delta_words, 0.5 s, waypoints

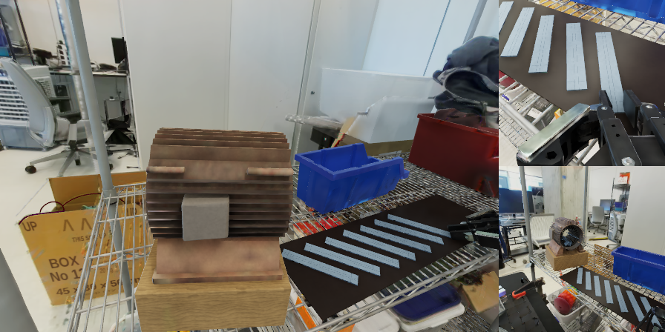R 515 348 459, -77 49 40, 46 0 89, 22. Camera 365, 3 42 91, 100 -7 0

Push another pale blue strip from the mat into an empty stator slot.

R left 58 up 58 near 34 tipaway 10 ccw 6 tipright 2 close 22
